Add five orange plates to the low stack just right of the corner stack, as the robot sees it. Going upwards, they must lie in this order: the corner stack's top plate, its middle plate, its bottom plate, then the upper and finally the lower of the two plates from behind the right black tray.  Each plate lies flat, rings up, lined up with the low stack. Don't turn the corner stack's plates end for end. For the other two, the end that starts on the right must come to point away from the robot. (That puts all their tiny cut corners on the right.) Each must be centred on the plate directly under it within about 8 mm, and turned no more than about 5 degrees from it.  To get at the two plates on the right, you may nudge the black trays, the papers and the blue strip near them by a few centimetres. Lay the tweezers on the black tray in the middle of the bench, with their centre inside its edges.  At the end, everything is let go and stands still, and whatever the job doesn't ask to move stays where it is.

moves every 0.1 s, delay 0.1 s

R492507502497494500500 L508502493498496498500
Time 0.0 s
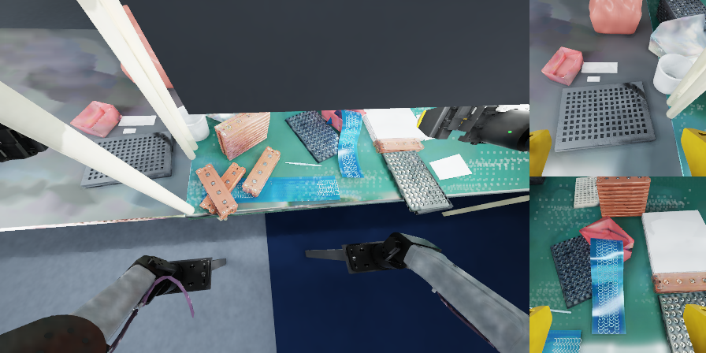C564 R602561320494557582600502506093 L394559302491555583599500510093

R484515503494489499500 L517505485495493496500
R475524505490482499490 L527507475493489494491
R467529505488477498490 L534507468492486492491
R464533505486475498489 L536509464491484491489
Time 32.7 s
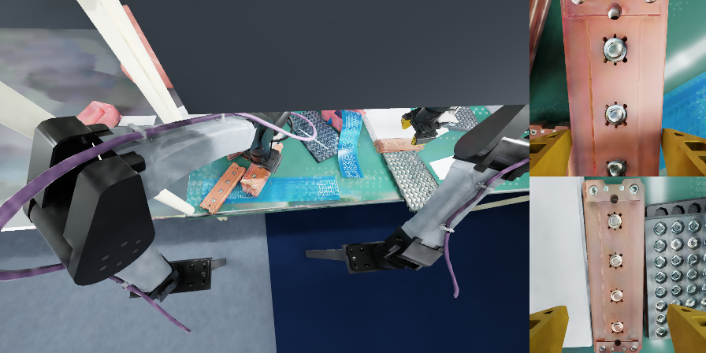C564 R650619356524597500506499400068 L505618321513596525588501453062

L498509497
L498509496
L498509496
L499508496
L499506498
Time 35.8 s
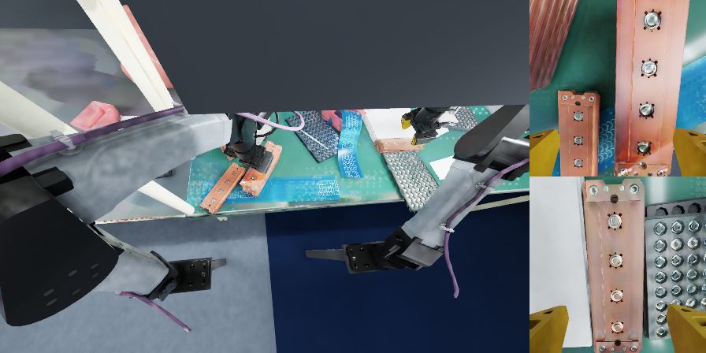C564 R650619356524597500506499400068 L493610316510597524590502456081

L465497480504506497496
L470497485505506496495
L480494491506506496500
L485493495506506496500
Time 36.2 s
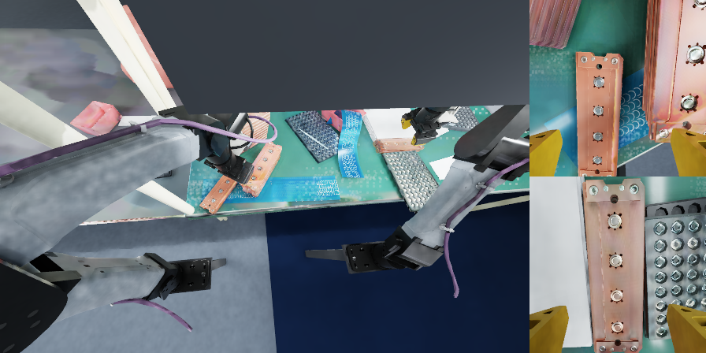C564 R650619356524597500506499400068 L480613309509597522589502455077

L488494496506506496500
L487495494505505496500
L488494495505505497500
L493492496505505497500
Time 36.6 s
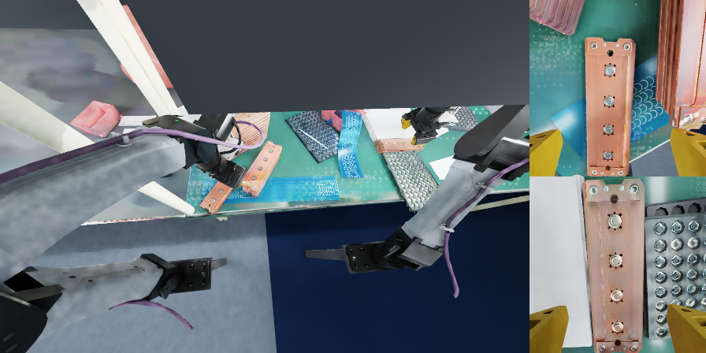C564 R650619356524597500506499400068 L475615307510597522589501454077

L495492497505505497500
L495492497504504497500
L493493496504504497500
L493493496504504497500
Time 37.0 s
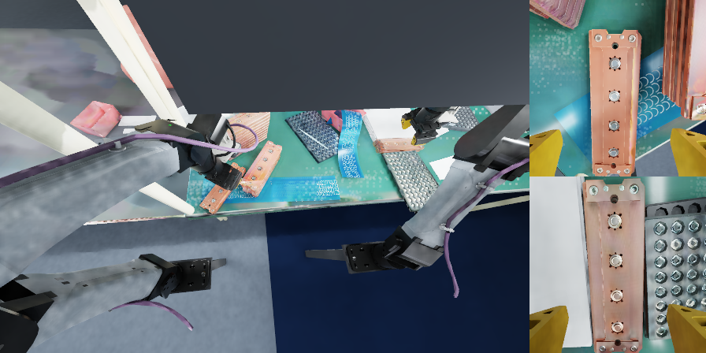C564 R650619356524597500506499400068 L473616306511597523588502452077

L494493496504504497500
L497491498504503497500
L499491499505503497500
L501490499505503497500
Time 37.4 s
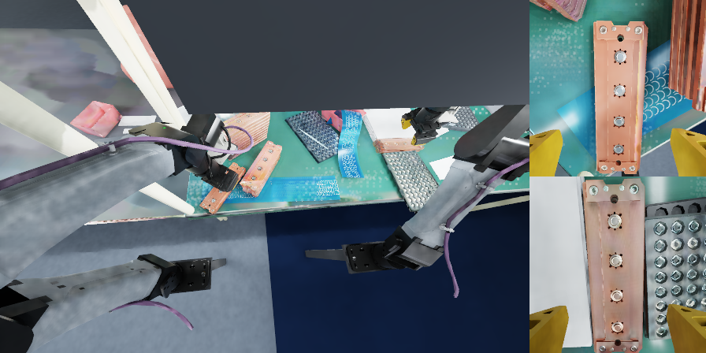C564 R650619356524597500506499400068 L470617305511597523588501452077

L501490499504503497500
L501490499504503497500
L501490499504503497500
L501491499503502497500
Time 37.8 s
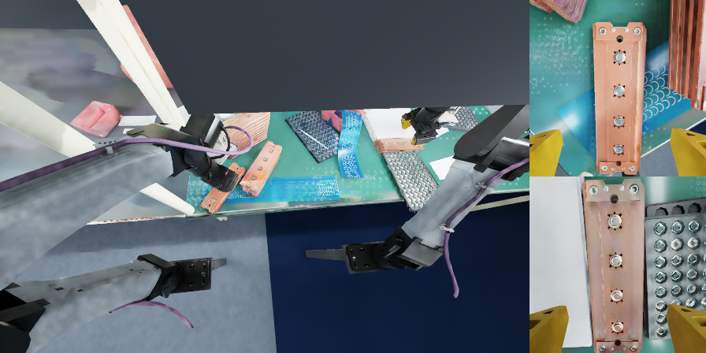C564 R650619356524597500506499400068 L470616305512596524587501451077

L501495500
hold
hold
hold
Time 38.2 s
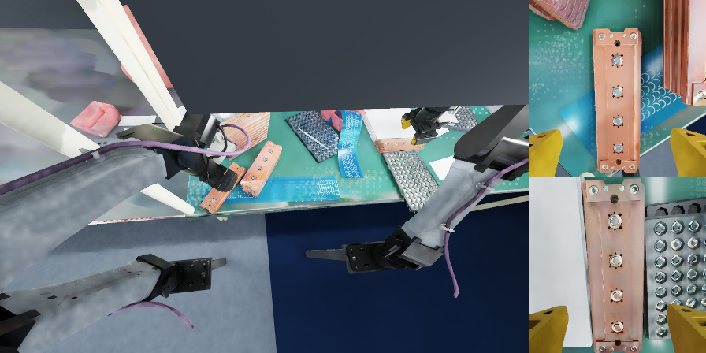C564 R650619356524597500506499400068 L471614305514595526587501450077

hold
L500511500499500501500
L500521500
L501532500498500502500
L502538501497501502500
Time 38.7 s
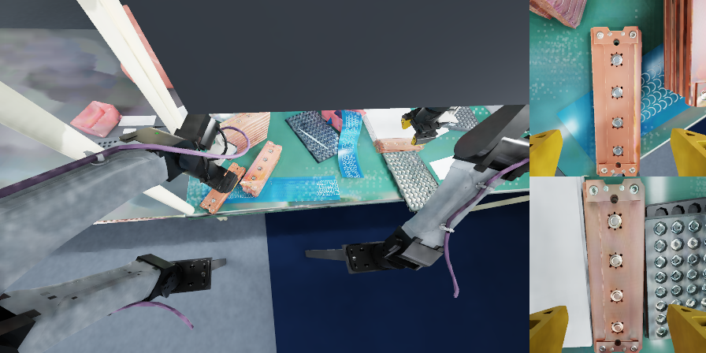C564 R650619356524597500506499400068 L471617304515595526586500450077

L503530503498501502500
L503526504
L503522505
L502522504499500502500
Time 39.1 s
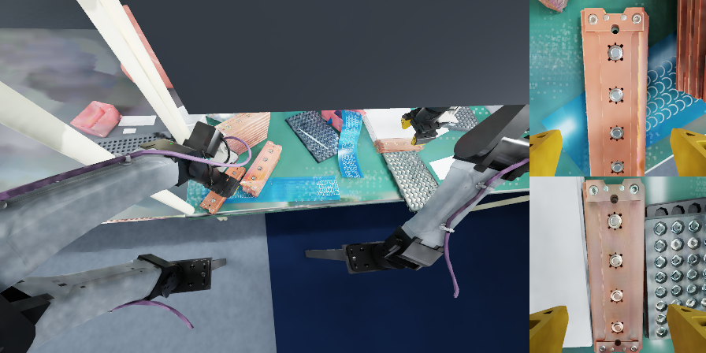C564 R650619356524597500506499400068 L471625304514596524586500450077

L502522501
L502519501
L500518500
L500517500
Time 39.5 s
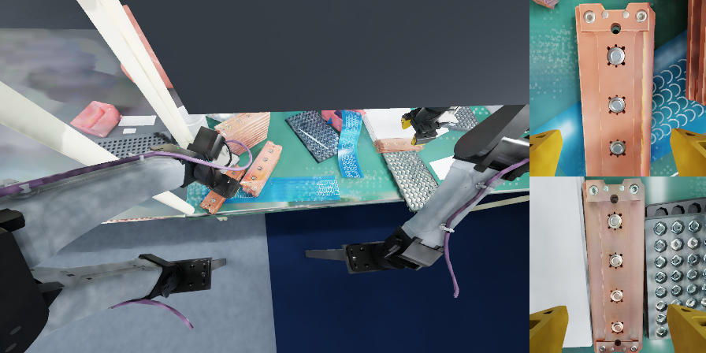C564 R650619356524597500506499400068 L471629305514596524586500449077

L500515500
L500515500
L500516499
L499516498
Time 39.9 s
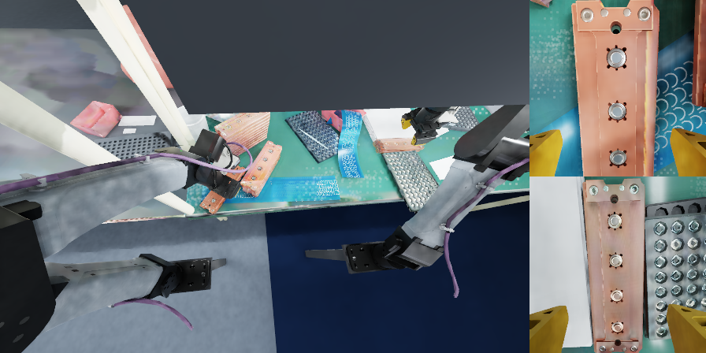C564 R650619356524597500506499400068 L471632305514596525586500449077

L499513497
L499510498
L500509498
L499509498
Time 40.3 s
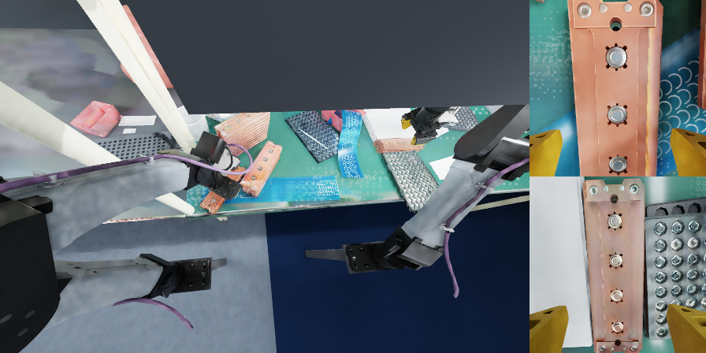C564 R650619356524597500506499400068 L471633306514596525586500449077

L499509497
L499507497
L499504498
L499502499
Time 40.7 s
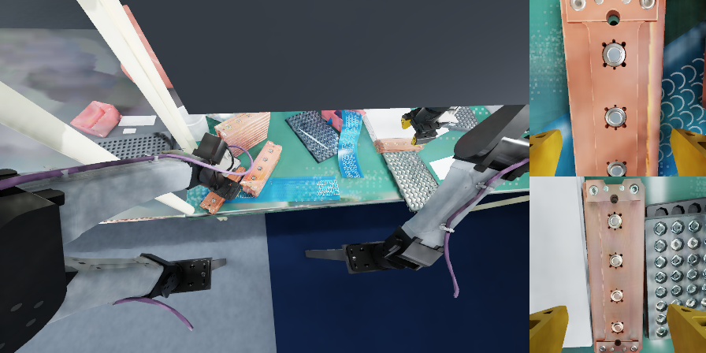C564 R650619356524597500506499400068 L471635305514596523586500449077

hold
hold
hold
hold
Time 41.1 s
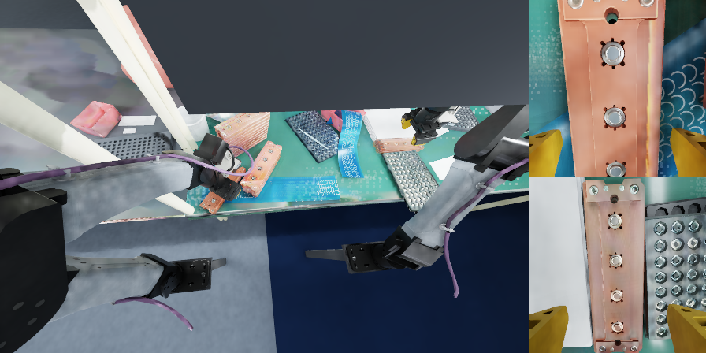C564 R650619356524597500506499400068 L471636305513597523586501449077

hold
L500500500500500499460
L500500500500500499460
L500500500500500499460
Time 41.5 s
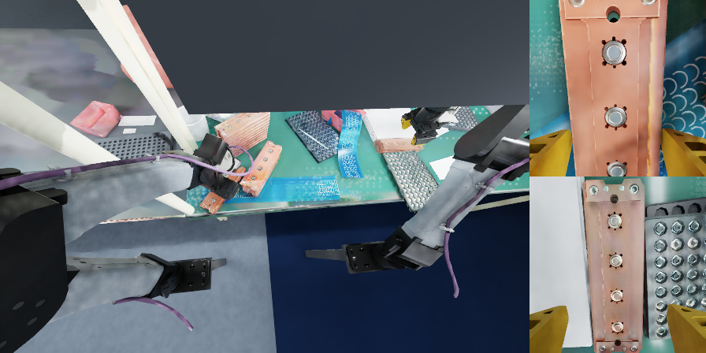C564 R650619356524597500506499400068 L471636305512597523586501449062

L500500500500500500460
L500500500500500500460
L500489499
L500477498
L501459497
L502440497
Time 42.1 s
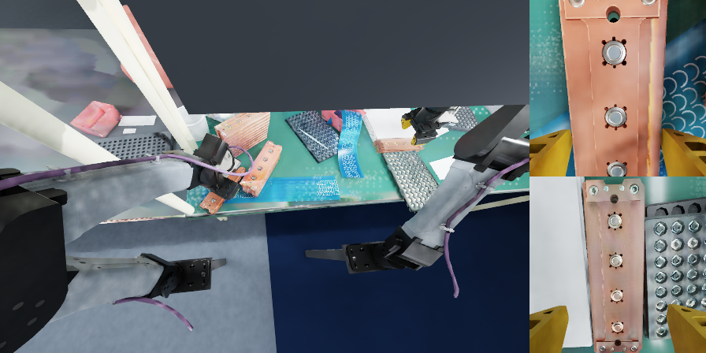C564 R650619356524597500506499400068 L471636305512597523586501449062

L504426500503500499490
L506419503505500498490
L511431503503499499490
L515444502
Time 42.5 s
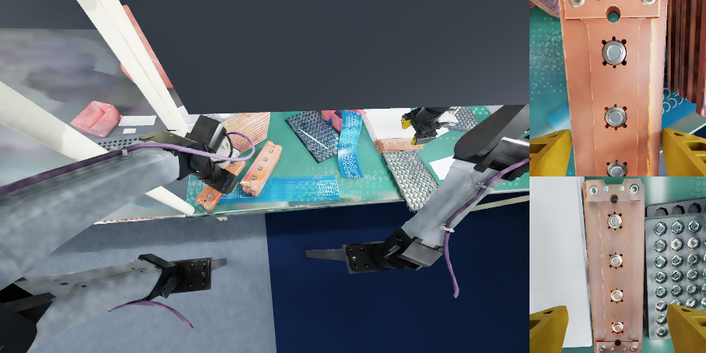C564 R650619356524597500506499400068 L472618305513597522586501449062

L524462507500498500490
L530475514
L534485519500496500490
L535488522501495500490
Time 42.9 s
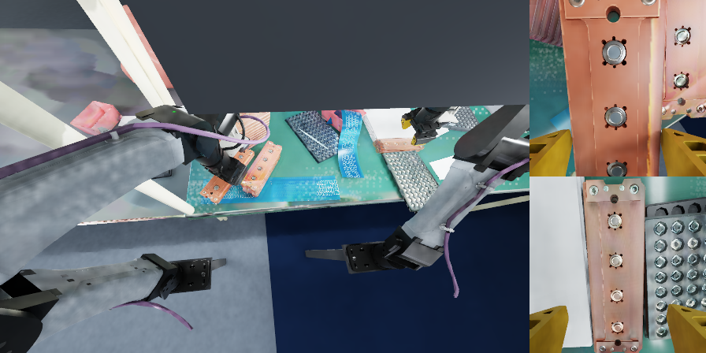C564 R650619356524597500506499400068 L479609306514597522586500448062

L537486524502495500490
L538484526503495499490
L526484520504496499490
L522485517503497499490
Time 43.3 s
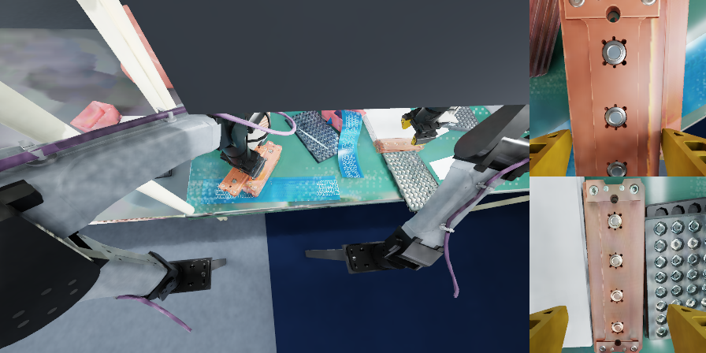C564 R650619356524597500506499400068 L492610313512597520587500450062

L519486515503497499490
L523486518504497499490
L519486513504498499490
L516486511503499499490
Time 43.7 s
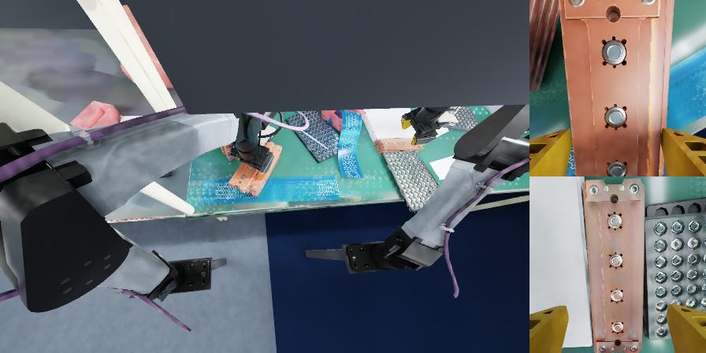C564 R650619356524597500506499400068 L498611316511597521588500452062

L513486512503499499490
L513487513503499499490
L512488511503499499490
L510487508503499499490
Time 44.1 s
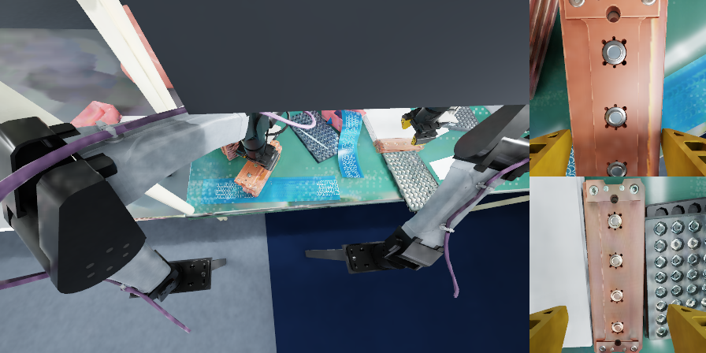C564 R650619356524597500506499400068 L502612319511597521588500453062

L509488507503499499490
L508490507504499499490
L508492508504499499490
L507492508504500499490
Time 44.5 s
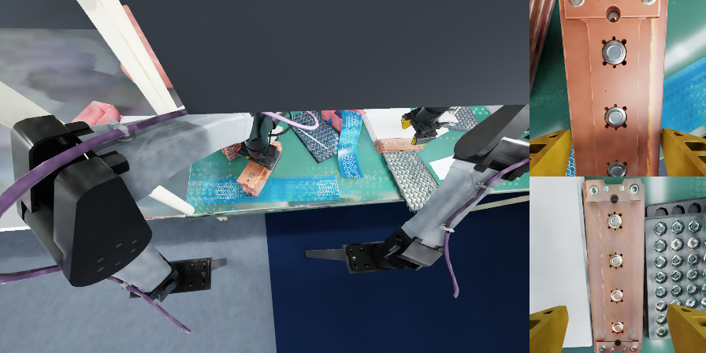C564 R650619356524597500506499400068 L503612319511597520588500453062

L507491509504500499490
L506489509504500498490
L506488509504500498490
L506487509505500498490
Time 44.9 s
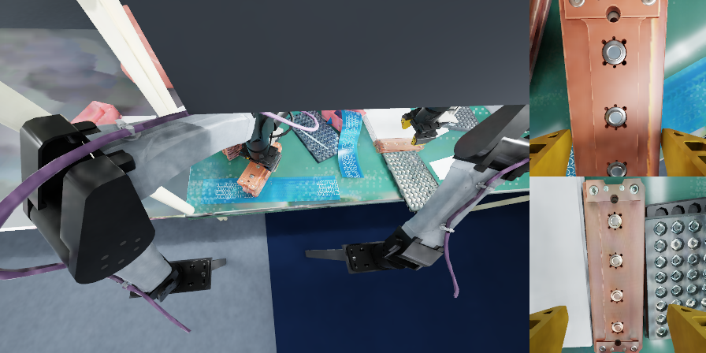C564 R650619356524597500506499400068 L503614318510598520588500453062

L507487509505500498490
L506488509505500498490
L506489508504500498490
L503493505
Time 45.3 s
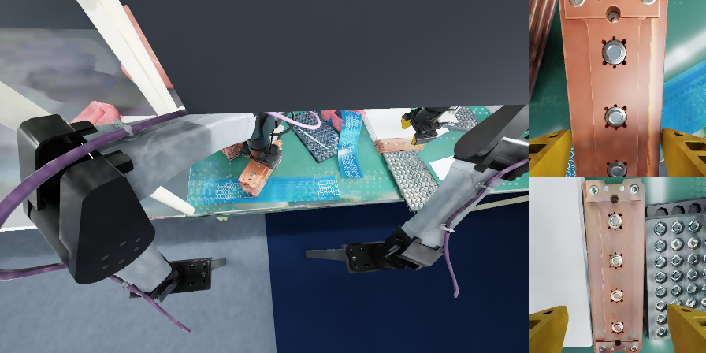C564 R650619356524597500506499400068 L504612320511597522588501453062

L501497502
hold
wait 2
L500503499
L500506498
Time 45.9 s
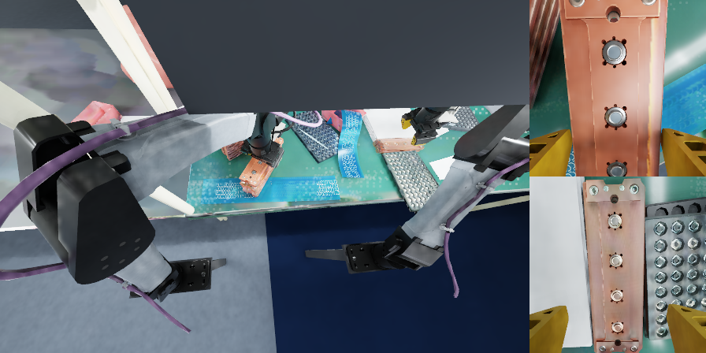C564 R650619356524597500506499400068 L505611321512596524588501453062

L499509498
L498513497
L497515496
L496517494
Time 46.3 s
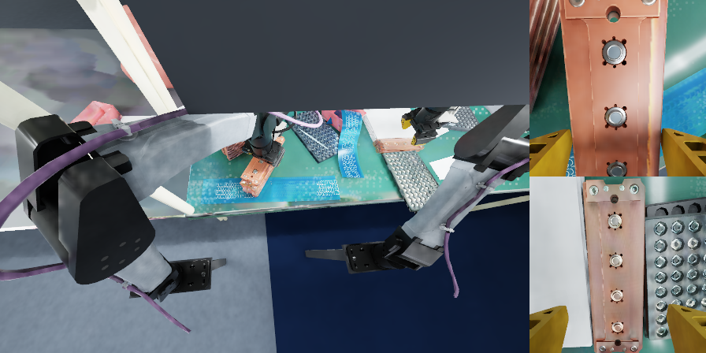C564 R650619356524597500506499400068 L506611322513596525588500453062

L496517495
L496516495497500502490
L496515495497500502490
L496514495497500502490
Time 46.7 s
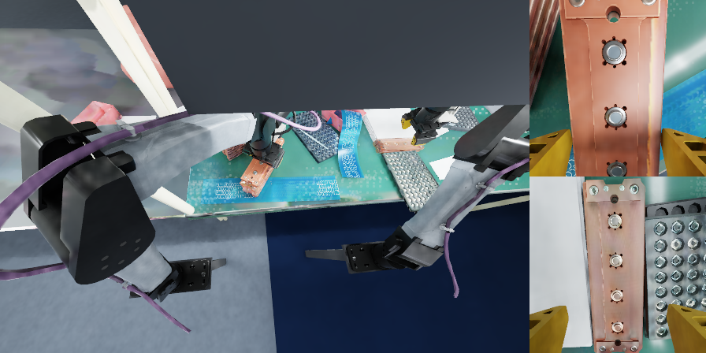C564 R650619356524597500506499400068 L506612322513596526588500453062

L496514494497500502490
L495515494497500502490
L495515493497500502490
L495512494497500502490
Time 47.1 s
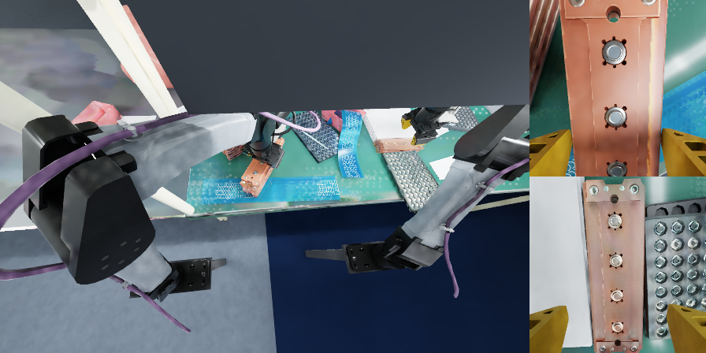C564 R650619356524597500506499400068 L506613322513596526588500453062

L497507497
L499502499
hold
hold
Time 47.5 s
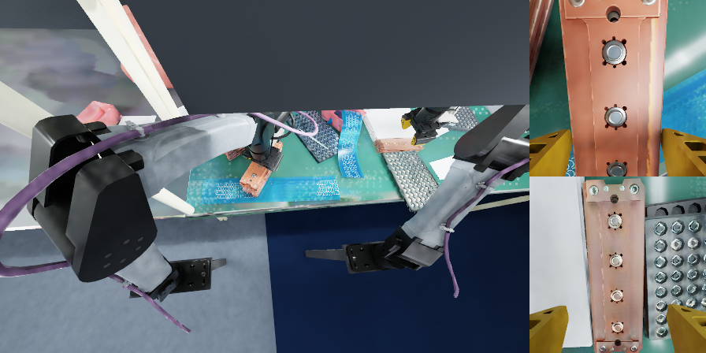C564 R650619356524597500506499400068 L505616321512596524588501453062

hold
hold
R504509501 L500499500500500500520
R507517501 L500499500500500500520
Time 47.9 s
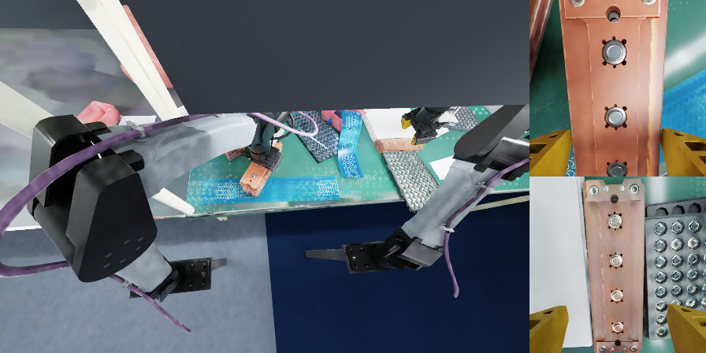C564 R650619356524597500506499400068 L505616320512596524588501453062

R508525501500499500500 L500488500500500500518
R508534498 L499478499
R506537496 L498463497
R505536497 L497451496501500500500
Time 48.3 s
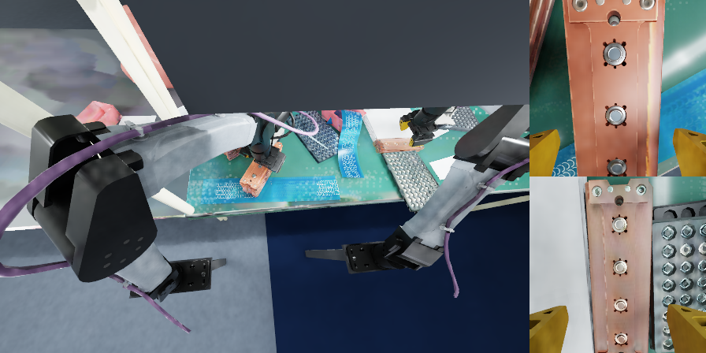C564 R651623356525597502507500400068 L505615321512596524588501453080

R503528498 L495458494
R503524498 L485469481503500499500
R502522497 L476477470505500498500
R502520496 L470482463508500496500
